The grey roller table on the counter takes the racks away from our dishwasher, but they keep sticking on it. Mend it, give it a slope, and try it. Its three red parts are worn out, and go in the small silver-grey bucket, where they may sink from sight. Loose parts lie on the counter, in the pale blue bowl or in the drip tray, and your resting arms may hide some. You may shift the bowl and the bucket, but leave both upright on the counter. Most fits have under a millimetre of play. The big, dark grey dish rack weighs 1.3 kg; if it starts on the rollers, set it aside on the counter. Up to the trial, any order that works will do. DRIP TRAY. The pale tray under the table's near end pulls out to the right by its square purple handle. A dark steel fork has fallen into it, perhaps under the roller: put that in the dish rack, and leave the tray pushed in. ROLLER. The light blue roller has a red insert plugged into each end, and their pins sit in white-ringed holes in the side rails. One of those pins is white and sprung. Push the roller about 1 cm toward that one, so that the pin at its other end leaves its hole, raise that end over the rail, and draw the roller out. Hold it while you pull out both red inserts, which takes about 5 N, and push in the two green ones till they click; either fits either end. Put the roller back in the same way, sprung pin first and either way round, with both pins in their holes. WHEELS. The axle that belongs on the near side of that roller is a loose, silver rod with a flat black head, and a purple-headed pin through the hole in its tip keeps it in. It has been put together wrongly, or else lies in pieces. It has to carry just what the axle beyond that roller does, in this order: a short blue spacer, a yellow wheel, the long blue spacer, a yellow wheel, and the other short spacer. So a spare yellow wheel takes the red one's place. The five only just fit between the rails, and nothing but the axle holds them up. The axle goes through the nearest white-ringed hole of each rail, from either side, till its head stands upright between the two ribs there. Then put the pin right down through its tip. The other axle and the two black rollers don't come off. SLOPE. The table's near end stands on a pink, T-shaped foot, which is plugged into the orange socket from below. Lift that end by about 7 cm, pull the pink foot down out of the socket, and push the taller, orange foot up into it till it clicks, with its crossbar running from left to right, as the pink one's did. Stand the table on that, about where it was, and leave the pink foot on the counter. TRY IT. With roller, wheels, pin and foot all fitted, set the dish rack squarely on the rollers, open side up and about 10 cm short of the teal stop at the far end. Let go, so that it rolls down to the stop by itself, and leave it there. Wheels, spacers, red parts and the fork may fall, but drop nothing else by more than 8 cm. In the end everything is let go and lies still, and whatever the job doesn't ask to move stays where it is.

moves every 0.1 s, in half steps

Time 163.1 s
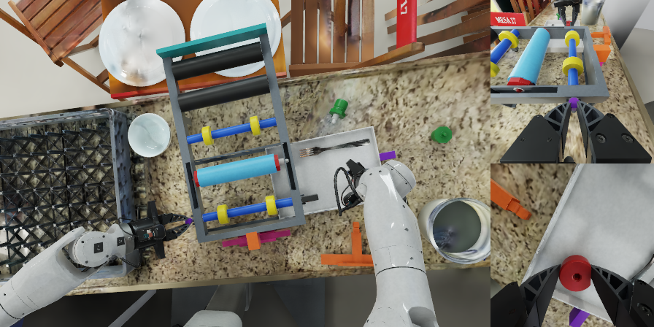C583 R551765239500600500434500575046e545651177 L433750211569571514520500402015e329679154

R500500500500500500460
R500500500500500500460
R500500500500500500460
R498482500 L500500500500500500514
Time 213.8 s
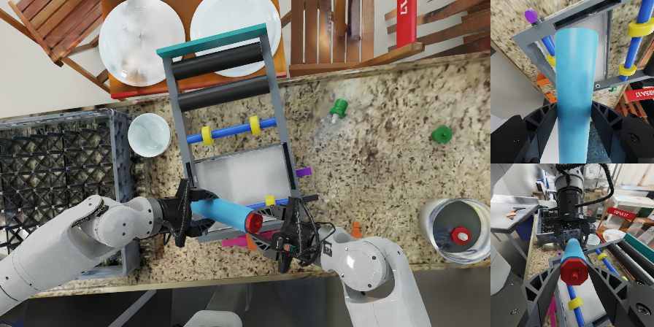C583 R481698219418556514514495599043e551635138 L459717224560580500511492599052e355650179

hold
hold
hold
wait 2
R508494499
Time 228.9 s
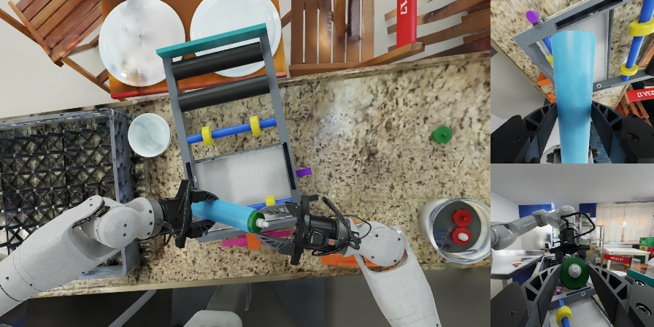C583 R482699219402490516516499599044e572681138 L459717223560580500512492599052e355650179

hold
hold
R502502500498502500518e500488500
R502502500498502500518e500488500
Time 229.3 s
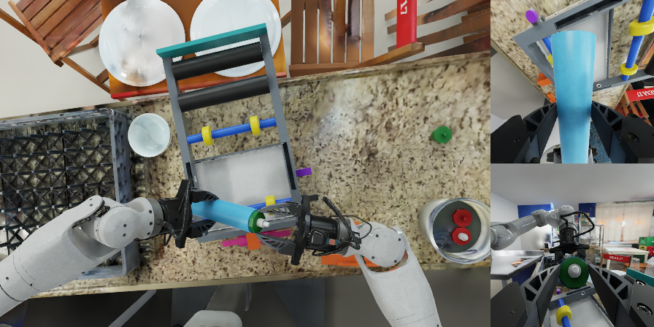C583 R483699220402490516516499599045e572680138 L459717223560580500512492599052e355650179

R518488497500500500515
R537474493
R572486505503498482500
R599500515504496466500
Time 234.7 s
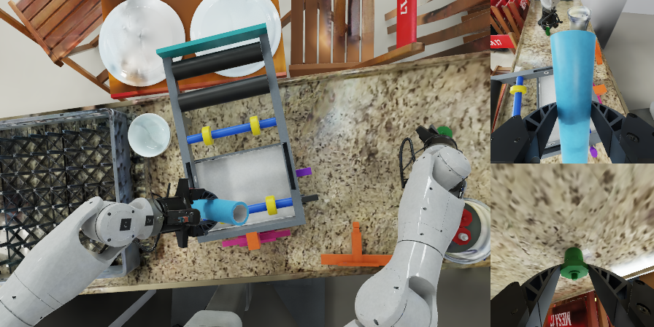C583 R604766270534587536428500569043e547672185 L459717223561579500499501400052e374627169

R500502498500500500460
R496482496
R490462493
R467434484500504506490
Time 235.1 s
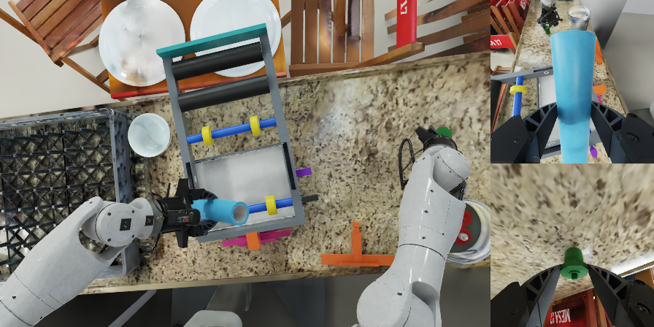C583 R601761269534587535428500569043e548667182 L459717223561579500499501400052e374627169

R440420472497506510490
R412420466499506516490
R399428461499508520490
R395432458496508522490
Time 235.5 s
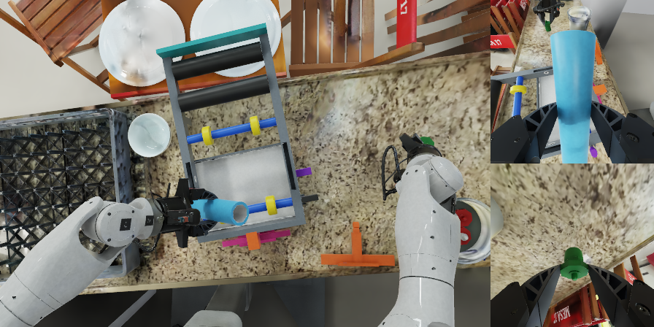C583 R583746261525592531433493574043e548651172 L459717223561579500499501400052e374627169

R395432460496508522490
R395432460498508522490e481438453
R397430460499508520490e479440452
R401430459497508518490
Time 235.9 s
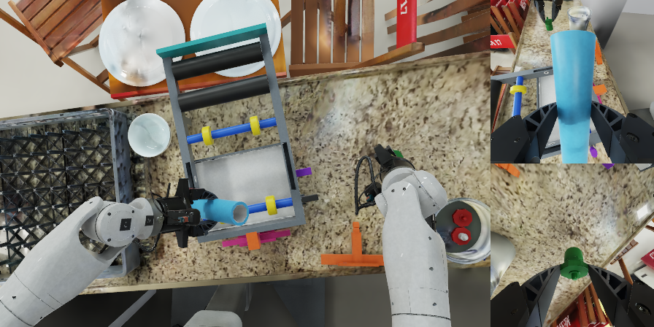C583 R561733252511596527440485578043e546639162 L459717223561579500499501400052e374627169

R397430460497508520490
R394430462499508520490
R394428462499508518490
R395430460497506520490
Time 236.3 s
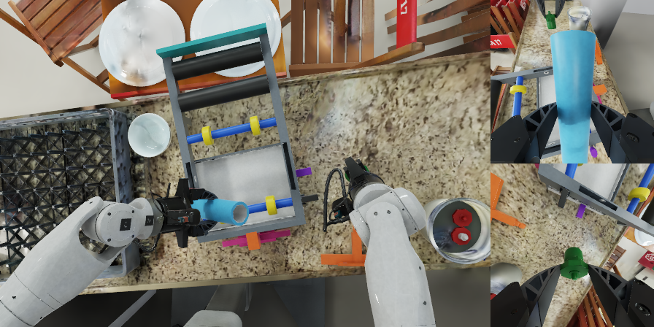C583 R538720243498597524448478583043e543631153 L459717223561579500499501400052e374627169

R394430462499506520490
R396430462499508520490
R397430460499508518490
R397430460499508518490
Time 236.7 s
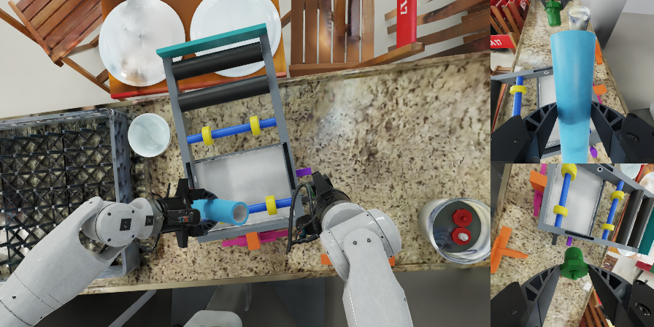C583 R516706235484596522458473587043e539627144 L459717223561579500499501400052e374627169

R397432460499508520490
R397432460499508520490
R397432458497506518490
R406442465499506516490
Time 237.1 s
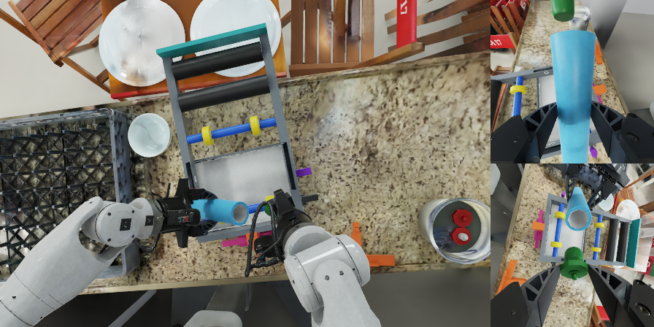C583 R494693226471594521468470590043e536624138 L459717223561579500499501400052e374627169

R416454472499506514490
R443486484499502508490
R466512496
R486516499e486492501
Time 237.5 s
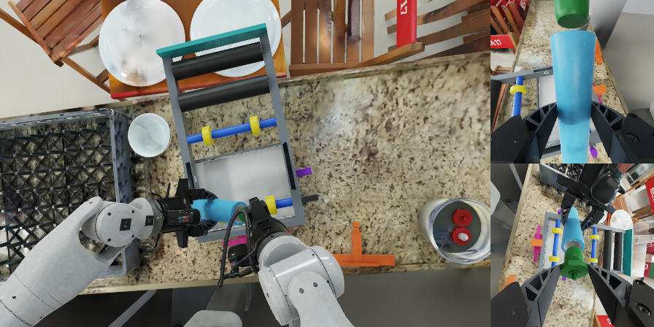C583 R484691224467592521470469590043e534622137 L459717223561579500499501400052e374627169

R496506498e488494497
hold
hold
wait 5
R496504500
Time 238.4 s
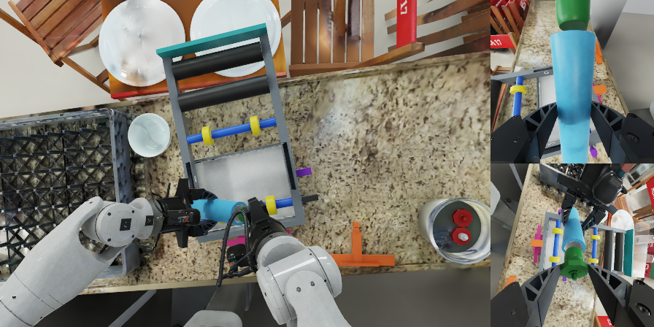C583 R484691224467592521470469590043e532621137 L459717223561579500499501400052e374627169

R490510501502502498490
R488512499
R488512497
R490510499
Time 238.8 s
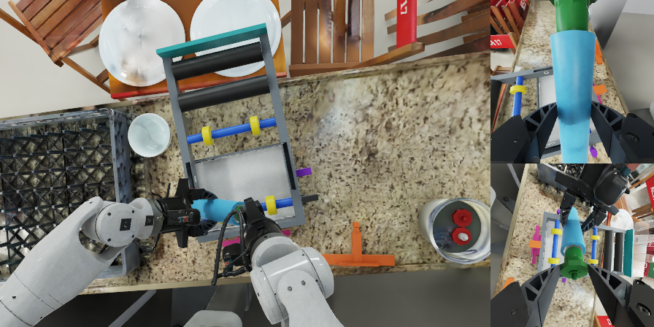C583 R482693224468592522471468590043e531621137 L459717223561579500499501400052e374627169

R490510499
R492508499
R496504500
hold
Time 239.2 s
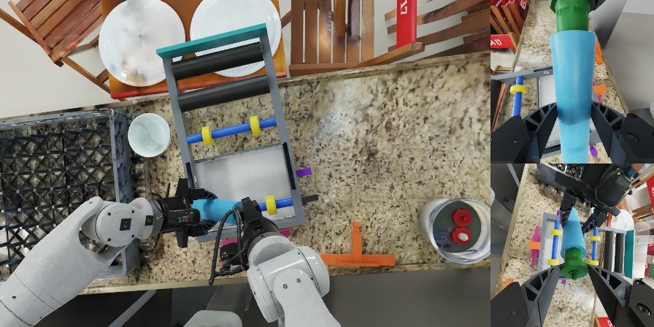C583 R480694224468592522471468590043e530621137 L459717223561579500499501400052e374627169

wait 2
R492510499
R484518499
R480522499
R478522498
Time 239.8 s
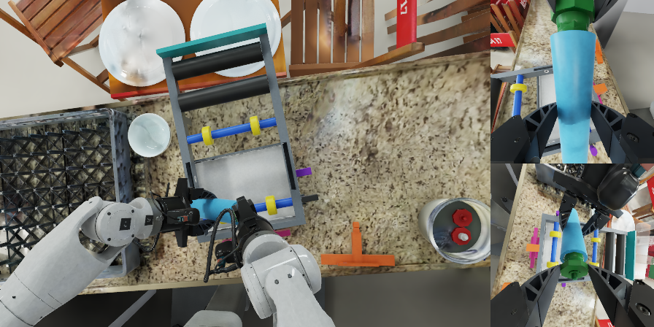C583 R477697224468592523471468590043e529620139 L458718224560580500500500400052e374627169

R480520499 L504498498
R484518499 L504498498
R484518499
R484516499
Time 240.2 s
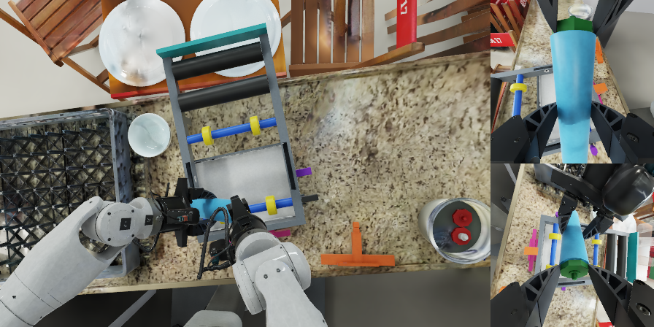C583 R474700224469592523471468590043e528620141 L458718224560580500500500400052e374627169

R486514497 L504496498
R490508495 L508492499
R496502496 L510490497
R500498496 L510490497
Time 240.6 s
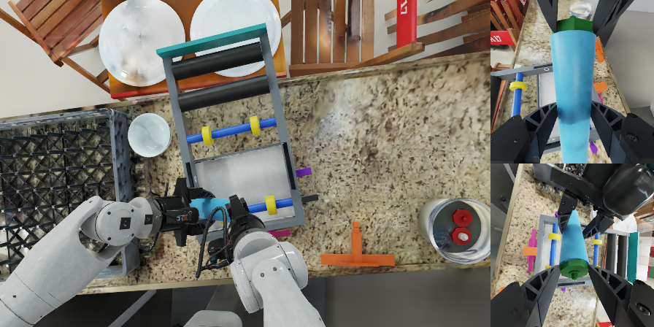C583 R474701224469592523471468590043e527620141 L457719224559580500500500400052e374627169

R506492494 L510490497
R512488497 L510490499
R508492499 L506492500
R502496500
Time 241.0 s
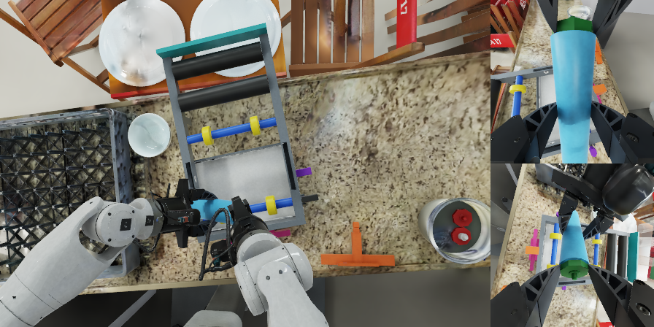C583 R475699224468592522471468590043e528620140 L459717223561580500500500400052e374627169

hold
hold
R502498500 L498500502498500496490
L498500504499500490490
L498502502499500484490
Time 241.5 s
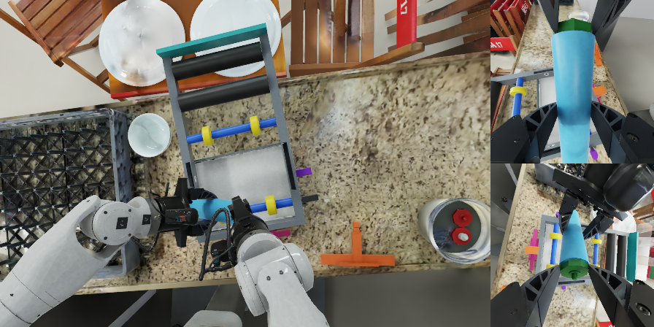C583 R475699224468592522471468590043e528620140 L459717223565576500499500400052e372628169

R502500498 L498504500499500480490
R502498498 L498504500499498486490
L498504500499498490490
L498504502
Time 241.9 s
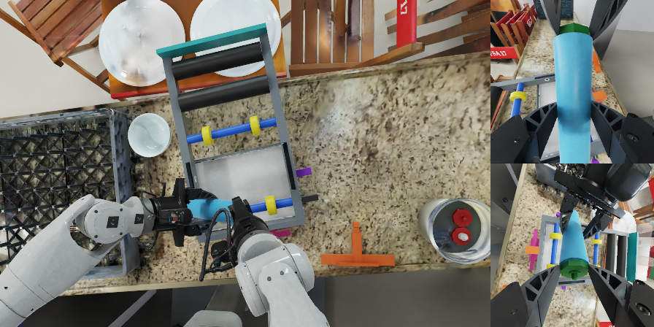C583 R476699224468592522471468590043e528620140 L459716223572570500499500400052e368631170

L496506502
L496506502
L496506502
L496506502
L496504502
L496504502
L496504502
L498504502
L498504502
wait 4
R500500500500500500517
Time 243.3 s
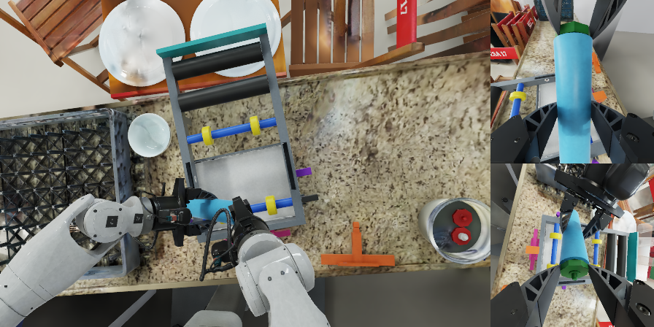C583 R476699224468592522471468590043e529620140 L459717223572569499499500400052e367632170

R500500500500500500517
R514488501500500500514
R526474502 L504496494
R545474521504490496500 L504496494
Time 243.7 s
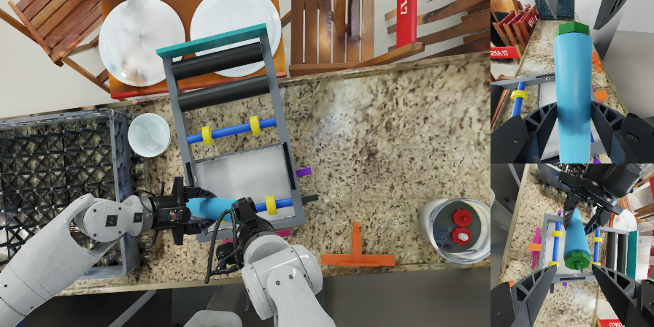C583 R480696224469593521469469590059e530621139 L459717224572569500500500400052e367632170

R557482538509480491500 L502498496
R546526561511466485500
R529566576516454479500
R524586562516448475500
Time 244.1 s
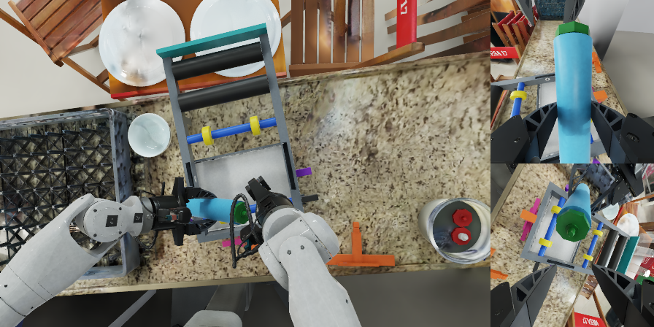C583 R489703236475594524441466573059e531623148 L459717224572569500500500400052e367632170

R521584546516448473500
R522584532516448473500
R522588522516446475500
R523588512514446475500
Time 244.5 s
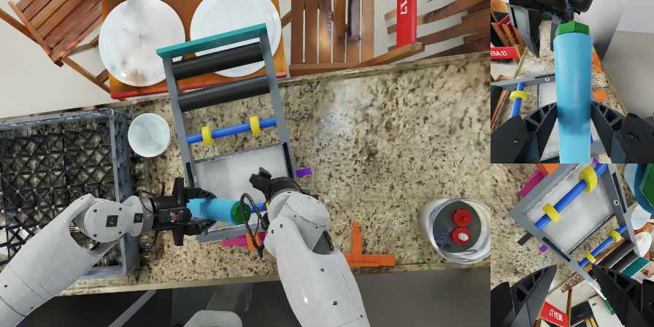C583 R495719244485594529411474538059e532626157 L459717224572569500500500400052e367632170

R524588504514448475500
R523588490514448477500
R524588478514448477500
R521578465512454479500 L511500515499496512490
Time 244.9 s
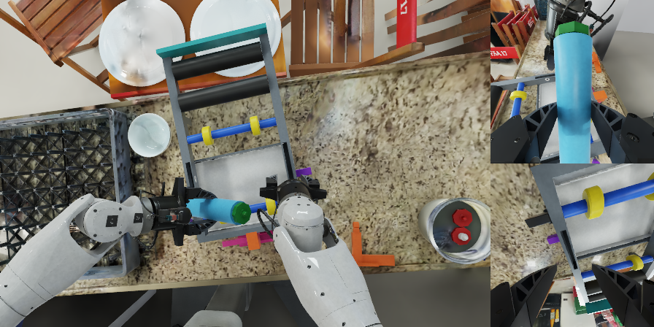C583 R501736243491593537400491499059e538631161 L459717224571571500501500400052e370631171

R517570455509460483500e518512497 L522500532498494522490
R511550463507472488500e508504497 L548500562499490538490
R508534471503484492500 L562506583496482554490
R503514486500492498500 L570538579498486552490
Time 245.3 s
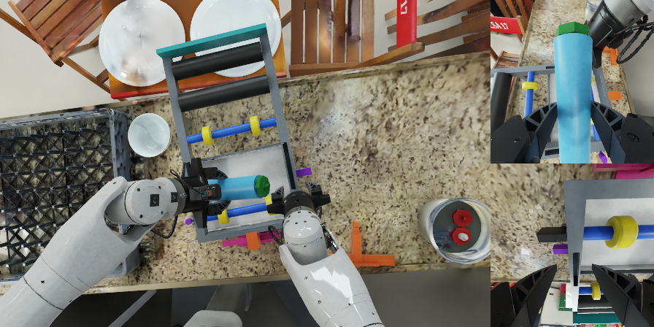C583 R504745238492591540402500480059e540633160 L468718237547588504512499401052e391630177

R498506494 L563574573499488546490
L541606549495490536490
L532614534496496524490
R496502498 L513602519497498514490
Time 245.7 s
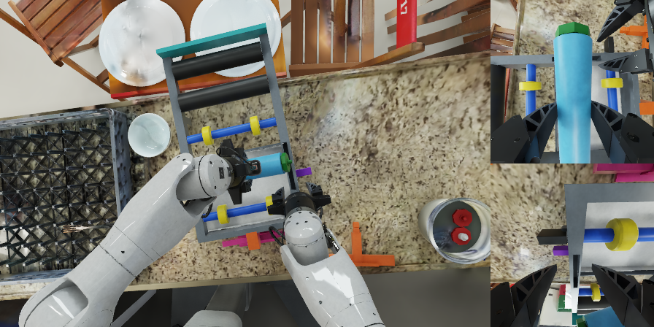C583 R504745237492591540402500480059e540633160 L476736247526597504518500402052e412640187

L505582508500498506490
L500558504
L498542502
L500522502
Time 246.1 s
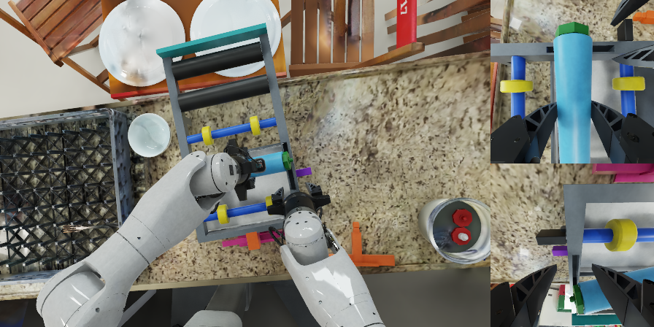C583 R504745237492591540402500480059e540633160 L476747247524597504519500402052e415646191

L500508502
hold
hold
hold
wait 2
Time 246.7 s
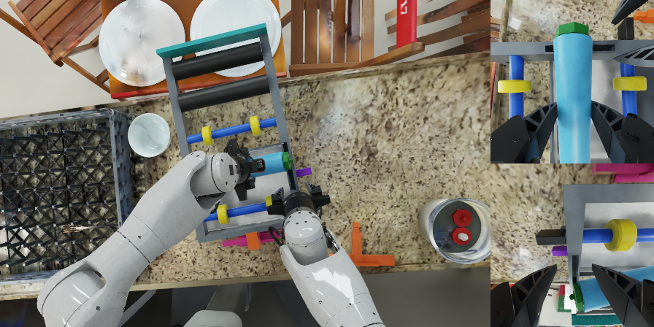C583 R504745237492592539402500480059e540633160 L476747247524597504519500402052e414647191

hold
hold
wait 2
R500510502500500500481 L492502497
R500520504500500500481 L486504497
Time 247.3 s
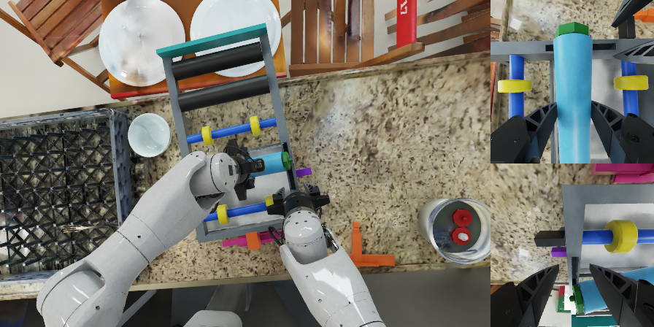C583 R503746237491592539402499480047e540634161 L475748247524597505518500402052e414647191

R500530506502500500489 L482504497
R499536508 L484502499500500502490
R500532506 L488502499
R500522506 L492500499
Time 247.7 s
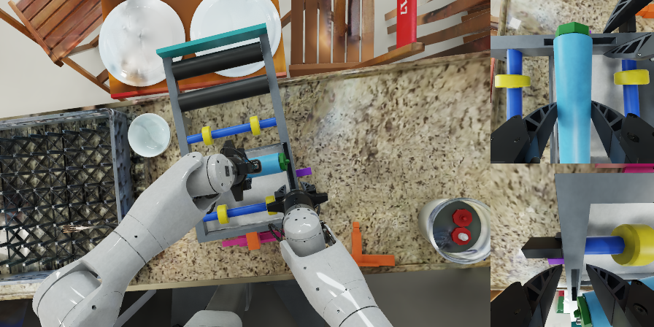C583 R503753238491591540402499480040e540636166 L474749247524597504518500402052e413646191

R502508506 L494500500e490504505
R502502504 L494500502e490504505
R502498504 L494500500
L494500500
